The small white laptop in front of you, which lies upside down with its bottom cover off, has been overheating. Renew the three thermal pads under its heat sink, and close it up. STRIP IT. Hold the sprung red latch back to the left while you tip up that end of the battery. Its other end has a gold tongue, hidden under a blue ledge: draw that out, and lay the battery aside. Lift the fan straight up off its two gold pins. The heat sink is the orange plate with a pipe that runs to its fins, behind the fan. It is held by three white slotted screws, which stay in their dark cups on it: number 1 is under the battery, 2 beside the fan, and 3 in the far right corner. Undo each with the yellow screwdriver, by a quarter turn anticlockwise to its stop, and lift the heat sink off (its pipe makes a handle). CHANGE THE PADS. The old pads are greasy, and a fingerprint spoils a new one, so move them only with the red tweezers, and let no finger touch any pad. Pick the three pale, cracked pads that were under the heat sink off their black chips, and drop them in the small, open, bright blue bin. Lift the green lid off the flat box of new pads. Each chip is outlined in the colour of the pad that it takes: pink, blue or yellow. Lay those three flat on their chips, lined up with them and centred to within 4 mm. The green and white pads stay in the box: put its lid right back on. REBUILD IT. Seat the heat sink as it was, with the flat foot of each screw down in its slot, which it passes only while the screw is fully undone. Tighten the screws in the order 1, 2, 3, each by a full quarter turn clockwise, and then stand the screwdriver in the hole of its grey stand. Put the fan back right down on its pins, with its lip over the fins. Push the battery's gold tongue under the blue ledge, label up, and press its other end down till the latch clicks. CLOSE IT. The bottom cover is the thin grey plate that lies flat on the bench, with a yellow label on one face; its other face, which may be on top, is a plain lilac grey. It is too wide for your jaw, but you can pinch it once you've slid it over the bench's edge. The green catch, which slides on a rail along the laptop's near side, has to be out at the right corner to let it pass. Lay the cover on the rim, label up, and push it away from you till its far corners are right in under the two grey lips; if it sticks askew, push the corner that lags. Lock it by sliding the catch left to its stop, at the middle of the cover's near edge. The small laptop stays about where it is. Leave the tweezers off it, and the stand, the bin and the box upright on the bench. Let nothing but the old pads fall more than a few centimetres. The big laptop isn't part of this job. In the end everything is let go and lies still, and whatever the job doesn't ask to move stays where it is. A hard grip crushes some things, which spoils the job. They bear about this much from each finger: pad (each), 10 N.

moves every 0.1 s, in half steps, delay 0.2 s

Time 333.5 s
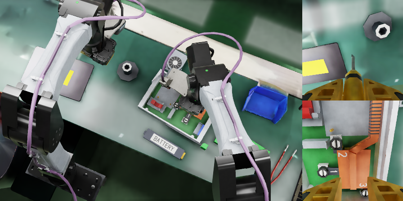C577 R527754304493600503552501586024 L464734330501600499585499448019

R502510499
R504524499501500502500
R504530499
R504530500
R504524505
R505520507
R504518505
